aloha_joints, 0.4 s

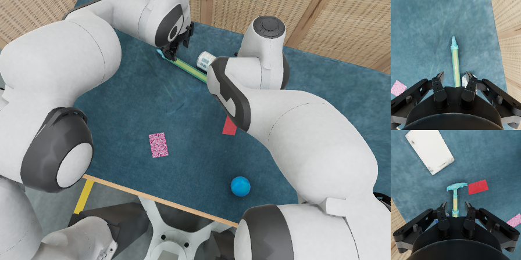R joints 6 28 8 -108 -4 136 78, 614 -98 106, -1 2 -100, -96 29 1, 48. L joints -4 36 -6 -93 4 129 -124, 684 136 121, 1 -1 -100, 92 -38 2, 58. Camera 244 -45 905, 23 6 -97, 27 -96 0
[-0.071, 0.622, -0.107, -1.625, 0.067, 2.256, -2.164, 0.68, 0.108, 0.486, 0.138, -1.894, -0.062, 2.375, 1.360, 0.56]

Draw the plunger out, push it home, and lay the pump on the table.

[-0.093, 0.696, -0.088, -1.550, 0.068, 2.242, -2.240, 0.68, 0.126, 0.516, 0.122, -1.872, -0.091, 2.384, 1.390, 0.56]
